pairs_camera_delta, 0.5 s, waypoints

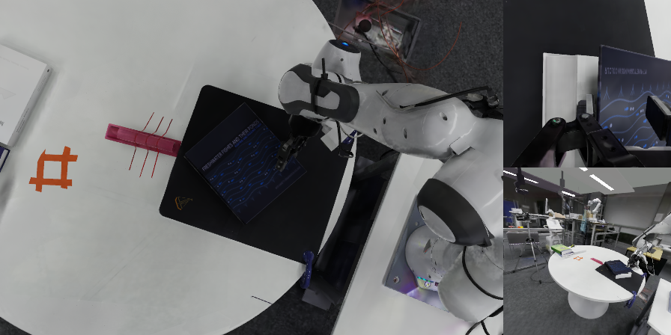R 84 -13 1285, -32 71 63, -53 42 -74, 50. Camera 1360, 1 -11 -99

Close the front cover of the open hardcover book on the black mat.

position x=+13 y=-17 z=+17 rotation rx=-1.4 ry=-0.9 rz=+1.9 grip=+1
